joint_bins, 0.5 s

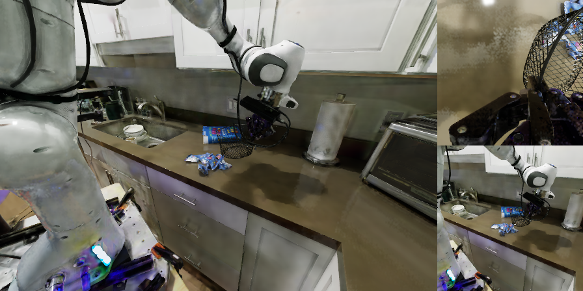R joints -6 15 -10 -112 21 120 -29, 574 -99 177, -2 28 -96, -4 96 28, 4. Camera 49 -421 448, 63 63 -45, 71 -70 1

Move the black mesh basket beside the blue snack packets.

114 151 125 163 128 111 116 0
